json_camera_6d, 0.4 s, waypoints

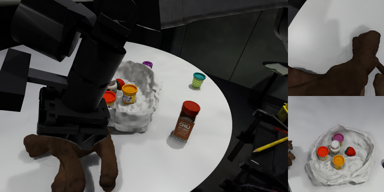R -112 81 326, -51 75 43, -38 -64 67, 39. Camera 348, 13 -81 -57
{"arm": {"position": [-0.112, 0.081, 0.326], "rotation": [-0.776, -0.178, -0.606, -0.376, -0.641, 0.669], "gripper": 0.039}}

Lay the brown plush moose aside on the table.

{"arm": {"position": [-0.111, 0.080, 0.325], "rotation": [-0.779, -0.174, -0.602, -0.378, -0.637, 0.672], "gripper": 0.074}}
